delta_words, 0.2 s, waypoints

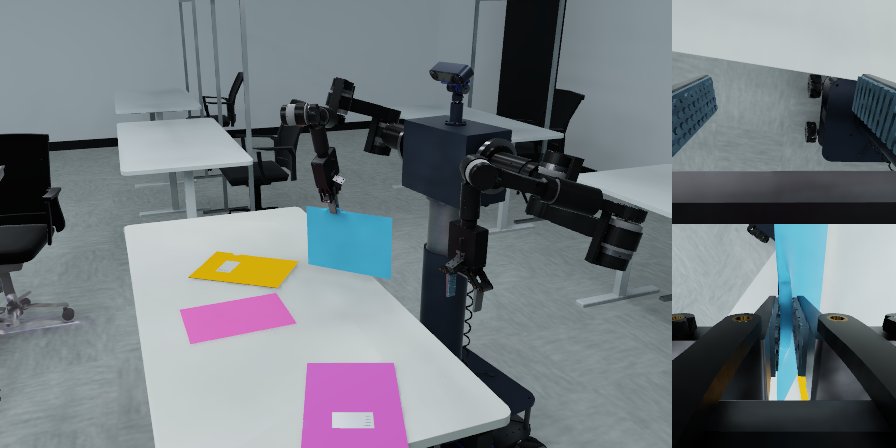R -6 604 1807, 16 93 34, -39 37 -84, 8. L 315 687 1307, 1 100 -2, -50 2 86, 84. Base. Head 0 36. Camera 860, 0 34 94, 100 0 0

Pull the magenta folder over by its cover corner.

R right 0 tipaway 0 close 3 L right 0 B502510489
